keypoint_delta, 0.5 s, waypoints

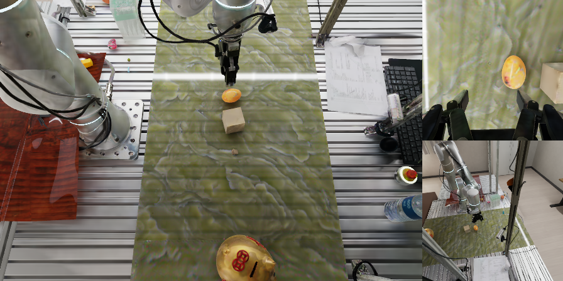R 48 745 516, -1 100 -1, 18 0 -98, 67. Camera 830, 0 93 36, 100 0 0

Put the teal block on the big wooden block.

R410489698517500485485501520
